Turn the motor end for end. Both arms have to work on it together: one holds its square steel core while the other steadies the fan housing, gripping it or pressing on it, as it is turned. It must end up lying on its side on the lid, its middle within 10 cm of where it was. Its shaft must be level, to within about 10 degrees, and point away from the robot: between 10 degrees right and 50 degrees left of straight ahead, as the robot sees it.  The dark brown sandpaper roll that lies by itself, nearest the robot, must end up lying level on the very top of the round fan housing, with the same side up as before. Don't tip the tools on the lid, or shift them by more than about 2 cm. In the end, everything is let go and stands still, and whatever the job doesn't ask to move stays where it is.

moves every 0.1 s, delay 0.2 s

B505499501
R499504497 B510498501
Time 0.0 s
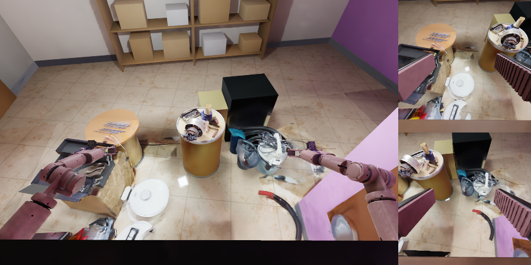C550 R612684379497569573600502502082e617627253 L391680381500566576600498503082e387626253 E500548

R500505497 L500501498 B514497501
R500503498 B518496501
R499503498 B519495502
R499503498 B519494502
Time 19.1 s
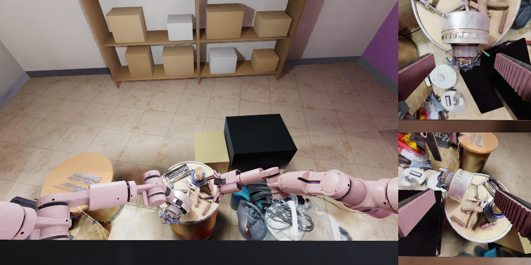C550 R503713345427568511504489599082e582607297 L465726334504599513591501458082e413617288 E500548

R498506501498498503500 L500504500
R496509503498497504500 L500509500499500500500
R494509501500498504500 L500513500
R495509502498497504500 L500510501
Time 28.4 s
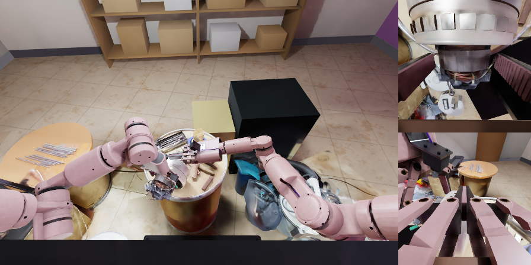C550 R472653350407537508508499600000e561604281 L465672335503600509591501458082e411612295 E500548

hold
hold
R500501500 L499503500
R500502500 L499504500499500501500
R500503500 L499505500
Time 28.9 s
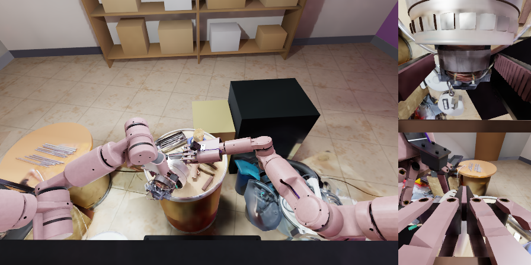C550 R472654350408537509510499600000e560604281 L465672335503600509591501458082e411612295 E500548

R500504500 L500505500
R500503501e508506501 L500505500
R500503501e510507501 L500505500
R501504500 L500504500
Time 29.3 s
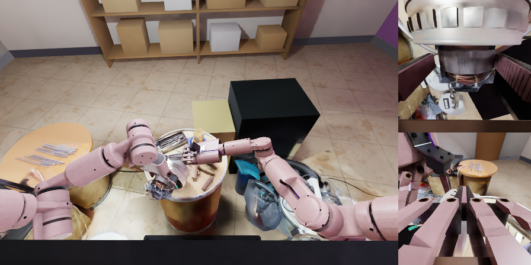C550 R472655349408537509509500600000e560604281 L464674335502600508591502458082e411612295 E500548

R501503500 L500504500
R500502500 L500504500
L501503499
R500502500 L501503499
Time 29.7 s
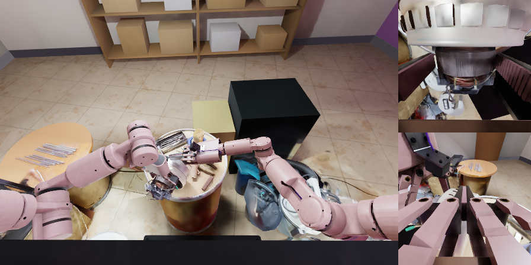C550 R472655350408537509509499600000e563606281 L465676335502600508591501458082e411612295 E500548

R500502500e508505501 L501503500
R500502500e509506501 L500503500
R501504499 L500503500
R500502500 L500503500
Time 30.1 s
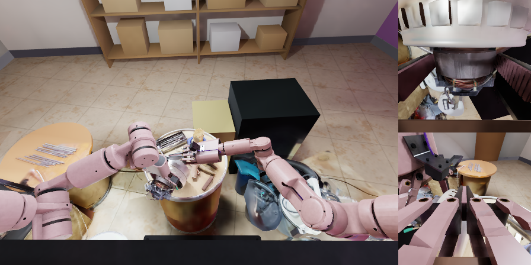C550 R472655350408537509510499600000e564606282 L465676335502600508591501458082e411613295 E500548

R500502500 L501503499
L501504499
L500504500
R499502500 L500503500
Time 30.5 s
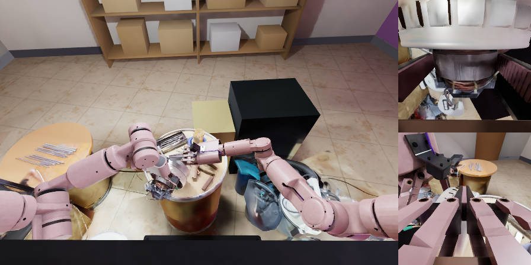C550 R472656350408537509510500600000e565607282 L465677335502600508591502458084e411613295 E500548

R499502500e507504502 L500503500
Re508504502 L500503500
R501503500 L500502500500500500485
R500502500 L500501500500500500485
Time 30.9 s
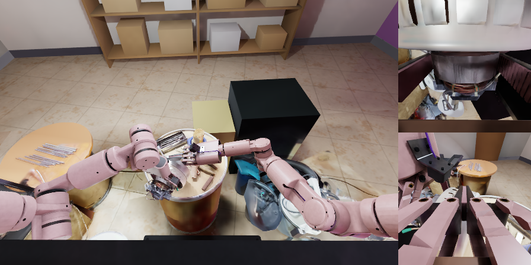C550 R472656350408537509510499600000e566608282 L465678335502600508591502458084e411613294 E500548

R500503500 L500500500500500500486
R500503500
R500502500
hold
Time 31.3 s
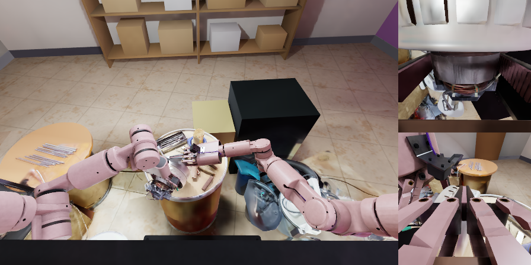C550 R472657350408537509510500600000e567608282 L465679335502600508591502458083e411613294 E500548

hold
hold
R500501499 L496501501500508500490
R500502498 L492501503500516500490
R500502498 L490501504500517500490
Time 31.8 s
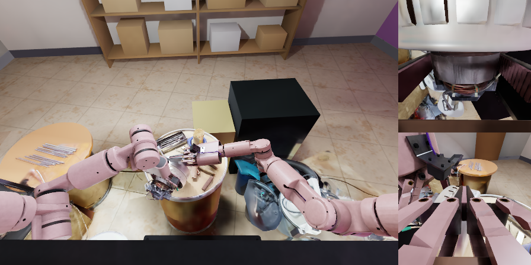C550 R472657350407537509510500600000e567608282 L465679335502600508590502456083e410613295 E500548

R500501498 L490500505501517500490
R500501498 L490501506500518500490
R500501497 L490501506500518501490
R500501497 L491500508501517501490
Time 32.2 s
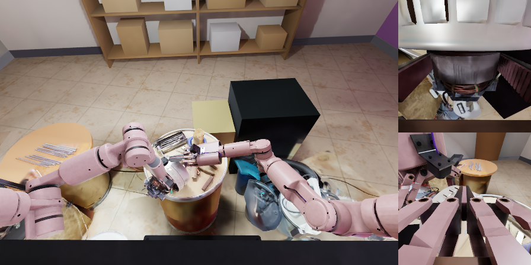C550 R472657350408537509510499600000e567608282 L463679336506600507575500434083e404612298 E500548

R499501497 L491501508500517500490
R499501497e506505498 L491501507500517500490
R499501496e507506497 L492500508501517500490
R501502496 L493500509500517501490
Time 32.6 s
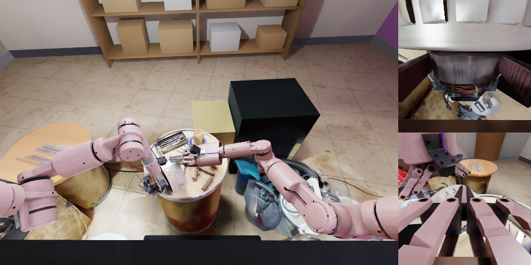C550 R472657348407537509510499600000e567609280 L460679338508600505553500415084e399609302 E500548

R500501497 L493501509500517501490
R499501497 L494501509500517500490
R498501496 L494501509500517500490 B501499505
R498501496 L494500509501517501490 B501499505
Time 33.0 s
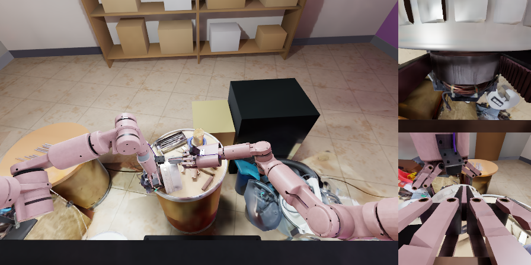C550 R472657347408537509510499600000e569610279 L458679341508600503529500404084e396605306 E500548

R499500497 L495500509501517501490
R499500497 L497500509500517500490
R498501496 L497501510500517500490
R498501496e506504498 L498501510500517500490
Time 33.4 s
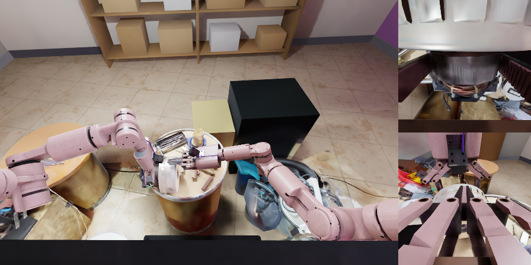C550 R471657346408537509510499600000e568611278 L456679344509600501502500400084e394601310 E500548

R498501497e507504499 L499500509500517501490
R499502497 L500500509501517501490
R499501497 L501500509501517500490
R499501497 L502500509500517500490
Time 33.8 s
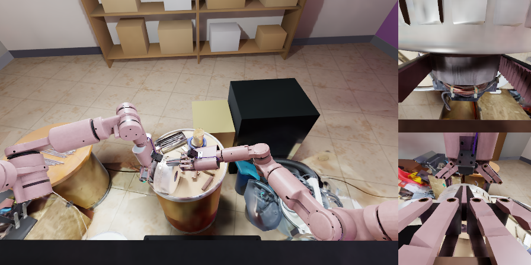C550 R470657345408537509509499600000e569612277 L455679347508600498478500402084e395597313 E500548

R498501497 L502500509500515500490e510496503 B501499505
R499501498 L501500506500509500490e508500500
R499501498 L503501504500508500490
R499501498 L503500505500511500490
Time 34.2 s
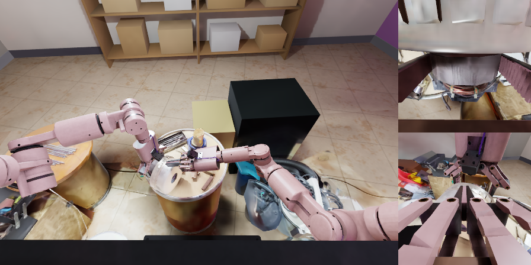C550 R470657344408537509510499600000e569612276 L456679350507600496454500411084e398594315 E500548

R499501498 L503500506500511500490
Re506503501 L502500504500506500490
R499501499e507503502 L502500503500506500490
R499502498 L502500503501509500490
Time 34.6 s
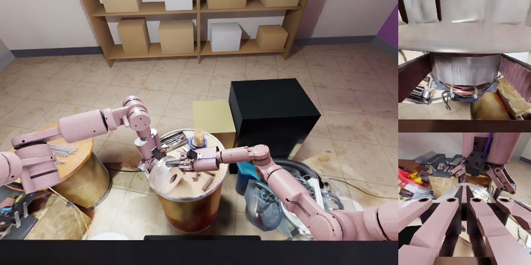C550 R469657343407537509510499600000e569612276 L457679351506600495440500420084e401592316 E500548

R499501498 L502500504501509500490
R499501498 L502501503500507500490
L502500503500507500490e508501499
R499501499 L503500503500507500490e508502498
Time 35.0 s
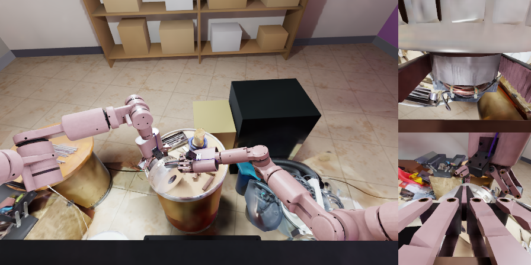C550 R469657343407537509510499600000e571613276 L457679352506600495432500426084e402590317 E500548

R499501499 L503501502500506500490
R499500498 L502500502500506500490
R499501498 L502500502500505500490
L502500502500505500490
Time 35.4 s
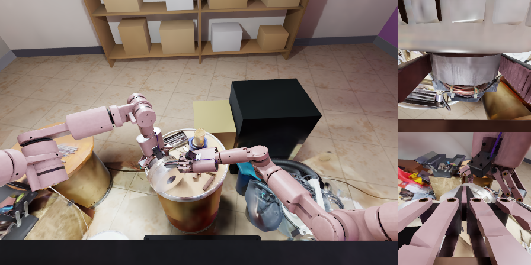C550 R468657343407537509510499600000e571613276 L458679354505600494424500435084e405590317 E500548

R499501499 L502501502500505500490
R499500499e505503501 L502501502500505500490
R499500498e506503501 L503500502500505500490
R500502499 L503500502501506500490
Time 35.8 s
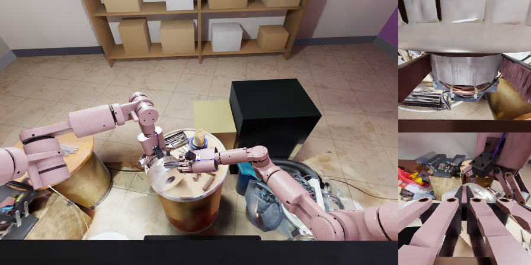C550 R468657342407537509510499600000e571613276 L458679354504600493419499441084e407588318 E500548

R499501499 L503500502501506500490
R498500499 L502500501500506500490
L502500501500504500490
hold
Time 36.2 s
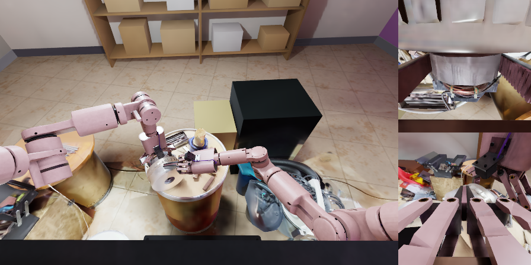C550 R467657342407537509510500600000e571613276 L459679355503600493414499448084e409587318 E500548

hold
hold
hold
hold
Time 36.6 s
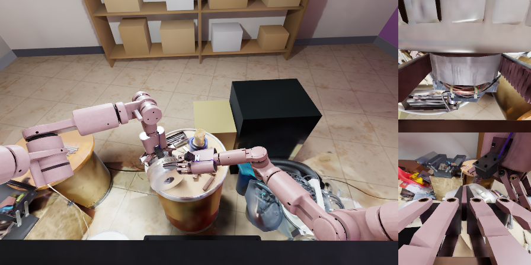C550 R467657342407537509510500600000e571613276 L459679355503600493413499451084e410587318 E500548

R500499500 L500501500500499499508
R500497500 L500501500
R500496500
R500496500 L501500500
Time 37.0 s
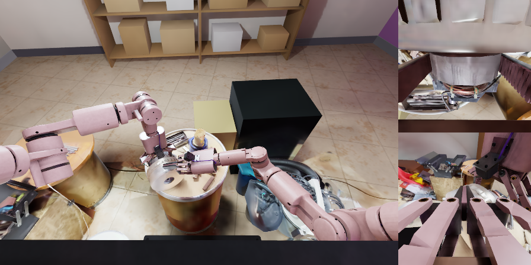C550 R467657342407537509510500600000e572613276 L459679355503600493413499451084e410587318 E500548

R500498500 L501498500
R500499500 L500497500
R500499500 L500495500
R500499500 L501493500
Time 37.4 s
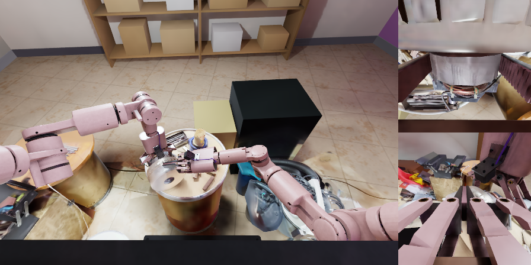C550 R467655342407537509510499600000e572613275 L460679355503600493413500450084e409587318 E500548

R500498500 L500492500
R500498500 L500491500
R503496499500499497526 L500490500e500501500
R505493499500498496526 L500489500e501500500
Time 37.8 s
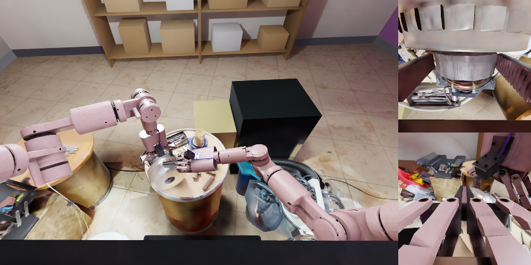C550 R467655342407537509510499600000e572613275 L460676355504600494413501450083e409586319 E500548

R507493500501498496521 L499489501
R510495500500498496500 L499489502
R511497499500498496500e510502507 L498489503
R511498500500498495500 L498488503
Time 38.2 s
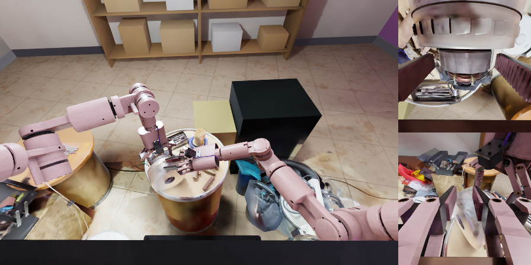C550 R470653341409542507507500600025e573614276 L460671355504600494413500450082e408586319 E500548

R511498500500498495500 L497488503
R511497500501498496500 L497488502
R511498499501498496500 L496488502
R510498499500498496500 L496488501
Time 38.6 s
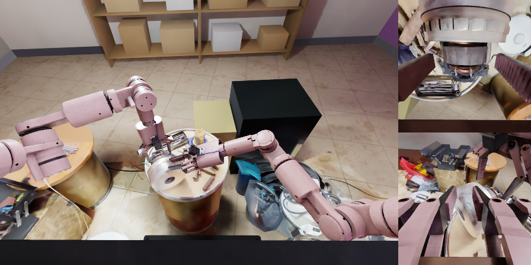C550 R474652340412547504505500600025e576614278 L460667356504600494413500450082e407584320 E500548

R506498500 L497493501
R506498501500499498500 L497494500
R507498500500499497500 L496493500
R506498500500499497500 L497493500
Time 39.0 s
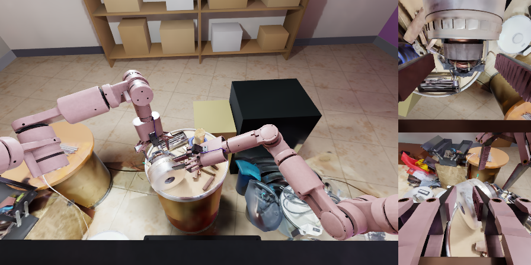C550 R478651340414552502502500600025e578614280 L458662356504600494413501450082e405582321 E500548

R505498499500498498500 L497493500
R505497500501499498500 L497494500
R505497500500499498500 L497494500
R504497499500499498500 L498495499
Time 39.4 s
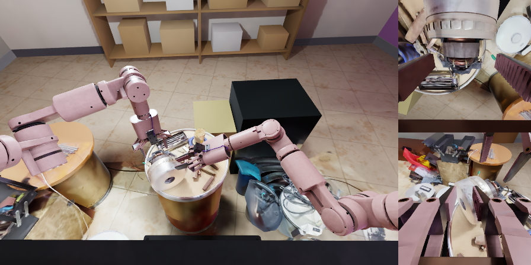C550 R480650340416555500500500600025e579614282 L457659356504600494413501450082e404581322 E500548

R506496500500499497500 L497492499
R507493500500498496500 L496489499
R506491501500498496500 L497488499
R503490500501498496500 L497488499
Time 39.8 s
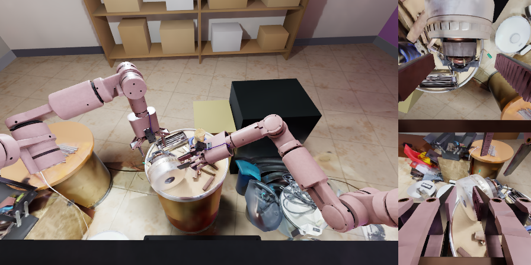C550 R482648339419558498498500600025e580613284 L456655356504600494413500450082e403580322 E500548

R501494500 L498493500
R500498501
hold
hold
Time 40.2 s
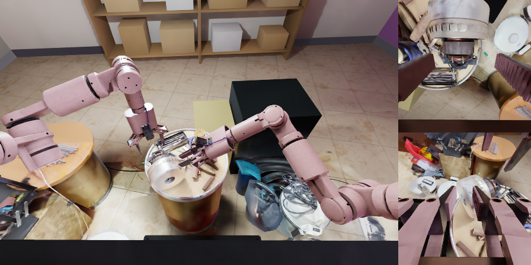C550 R483644339421562497495499600025e580611287 L455652355504600494413501450082e402579323 E500548

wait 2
R503503501500499499500e500500501
R511510505503497496500e500499503
R521519510506495493500e501498505
R530527513507493490500e501497507
R539531515508490488500e500495510
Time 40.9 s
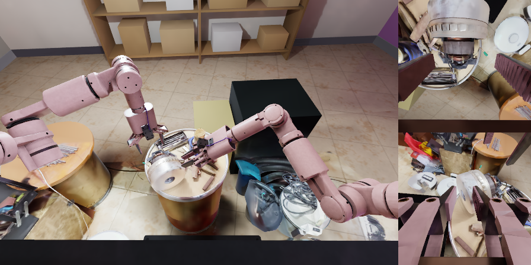C550 R487648340424565496492496600025e580610288 L455652356504600494413501450082e401579323 E500548

R546532514508488486500e500494511
R551532511506487486500e501493512
R554529506505485486500e501493512
R554525501503484487500e501492513
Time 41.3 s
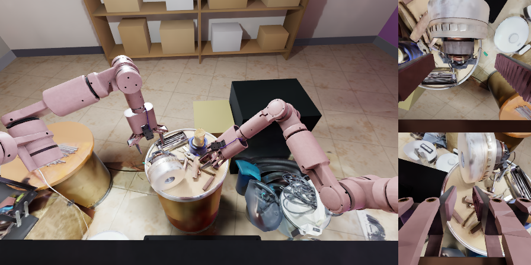C550 R504661346439579493474488596025e580608292 L455652356504600494413501450082e401579323 E500548

R551520497500484489500e501491513
R547515494498484491500e501491513
R541510493498486493500e501492511
R533506492497489495500e502495508
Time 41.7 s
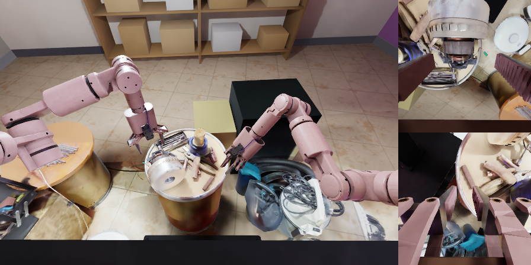C550 R527672345458589483449492585025e581605297 L455652356504600494413501450082e401579323 E500548

R524503492497491497500e501496506
R514502496498495499500e500498503
R504501499e500500501
hold
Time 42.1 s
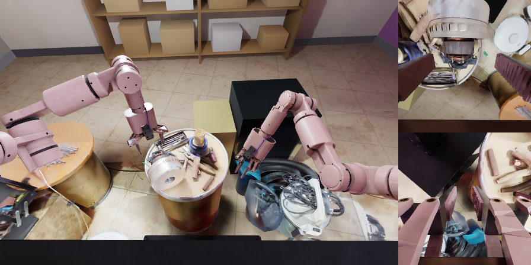C550 R539674342467591474436498577025e581602301 L455652356504600494414501450082e401579323 E500548

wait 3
B501499506
B501499511
B501499517
B501499519
B501499520
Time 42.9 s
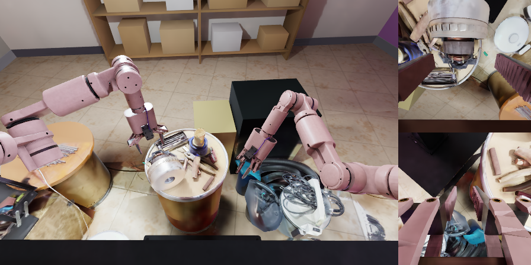C550 R540674342467591473435499576025e581602301 L455652356504600494414501450082e401579323 E500548

B501499520
B501499520
B501499520
B501499520
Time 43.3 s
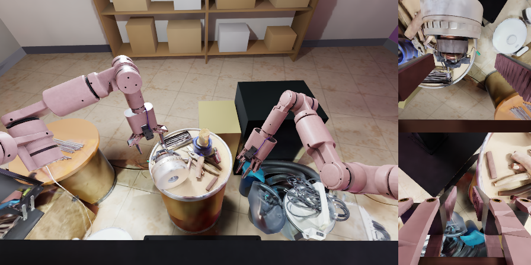C550 R540674342467591473435499576025e581602301 L455652356504600494414501450082e401579323 E500548

B500499520
B500499521
B500499521
B500499521
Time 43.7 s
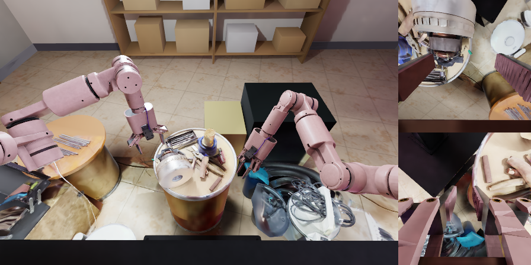C550 R540674342467591473435499576025e581602301 L455652356504600494414501450082e401579323 E500548

B500499520
B500499520
B500499520
B500499520
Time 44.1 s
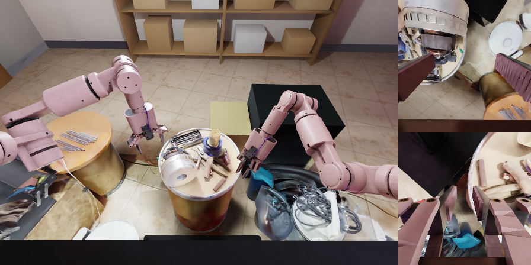C550 R540674342467591473435499576025e581602301 L455652356504600494414501450082e401579323 E500548

B500499520
B500499521
B500499521
B500499521
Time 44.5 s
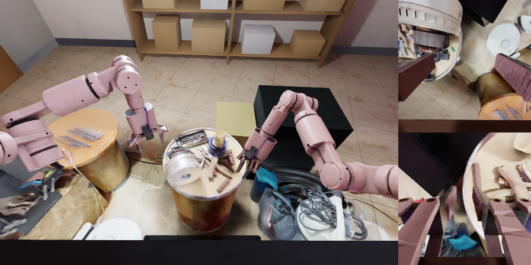C550 R540674342467591473435499576025e581602301 L455652356504600494414501450082e401579323 E500548

B500499520
B500499520
B500499520
B500499520
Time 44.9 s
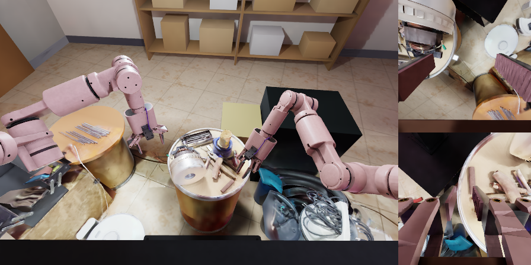C550 R540674342467591473435499576025e581602301 L455652356504600494414501450082e401579323 E500548

B500499521
B500499521
B500499515
B500499509
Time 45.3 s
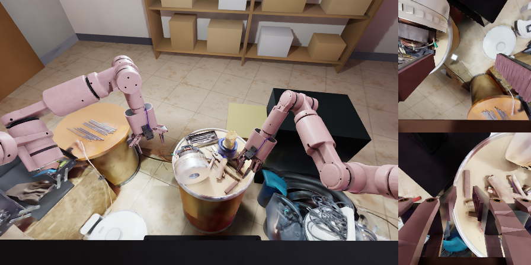C550 R540674342467591473435499576025e581602301 L455652356504600494414501450082e402579323 E500548

hold
hold
hold
hold
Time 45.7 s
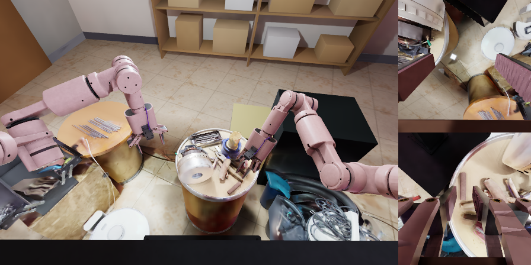C550 R540674342467591473435499576025e581602301 L455652356504600494414501450082e402579323 E500548

hold
R499512498e500504497
R498532493e501509492
R498536490e501510490
R499519493e500506494
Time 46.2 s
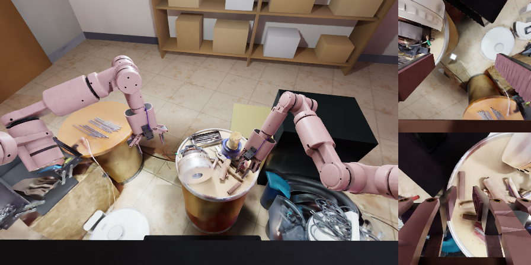C550 R540678342467591474435498576025e581602301 L455652356504600494414501450082e401579323 E500548

R499504498
hold
hold
hold
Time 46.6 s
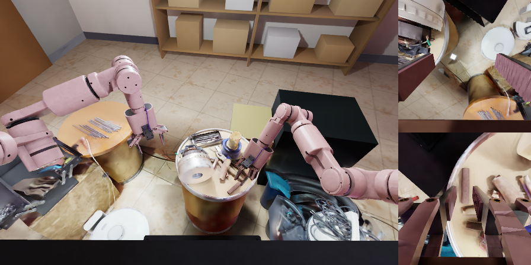C550 R540685339467591473435499576025e582604299 L455652356504600494414501450082e401579323 E500548

R498505499501501500500
R496510499
R496512497
R496512497
R496510497
R497508497
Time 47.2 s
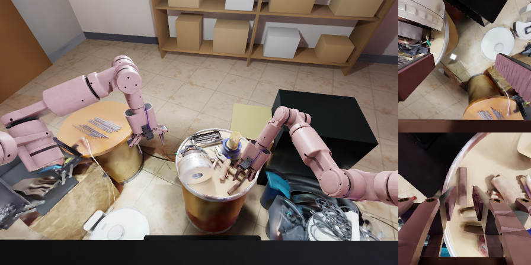C550 R538688340467591475436498577025e581605298 L455652356504600494414501450082e401579323 E500548

R497507497
R498506497
R498505498
R498505499
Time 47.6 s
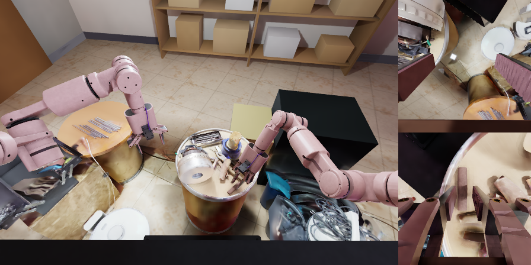C550 R537692339467591475436498577025e581605298 L455652356504600494414501450082e401579323 E500548

R499504499
R500503499
R499503499
R499503499
